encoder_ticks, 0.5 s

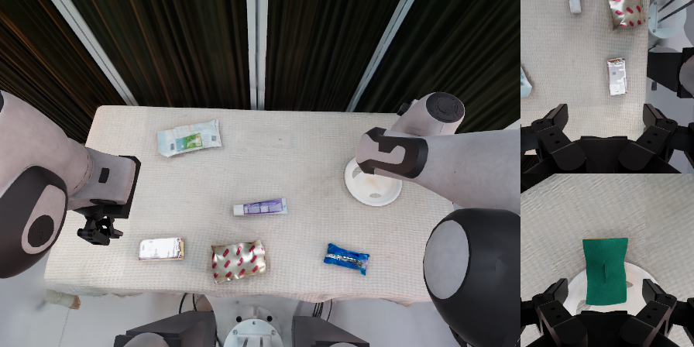R joints -9 24 -4 -126 -1 162 -28, 585 -391 78, 18 -7 -98, -48 -87 -2, 85. L joints -1 -41 -1 -154 0 112 45, 322 241 315, -2 0 -100, -100 1 2, 85. Camera 194 -34 859, 37 2 -93, 4 -100 0
1940,2327,2008,612,2035,3888,1734,85,2041,1577,2036,295,2043,3317,2557,85

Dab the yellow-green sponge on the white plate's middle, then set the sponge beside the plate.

1917,2396,2026,648,2045,3920,1714,85,2041,1577,2036,295,2043,3317,2557,85
